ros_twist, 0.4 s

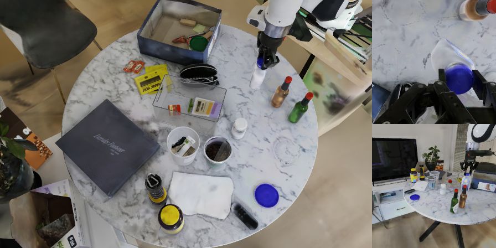R 493 2 230, -2 -1 -100, 49 87 -2, 40. Camera 1135 309 1049, -30 -34 -89, -74 67 0

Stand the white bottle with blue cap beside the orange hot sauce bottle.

twist: {linear: {x: -0.034, y: 0.004, z: -0.136}, angular: {x: 0.00, y: 0.00, z: -0.01}}
gripper: {position: 0.000}
